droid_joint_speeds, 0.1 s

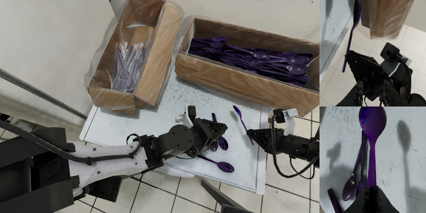R joints -20 96 39 -29 -49 -30, 273 -234 79, 29 69 -66, 31 -73 -61, 8. L joints -57 105 36 52 0 -107, 250 -122 149, 51 -81 -30, 41 -9 91, 23. Camera 131 -10 613, 31 18 -93, 22 -97 -11

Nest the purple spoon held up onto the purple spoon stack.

[-0.45, 0.06, -0.12, -0.50, -0.51, 0.46, 1.00, 0.00, 0.00, 0.00, 0.00, 0.00, 0.00, 0.76]
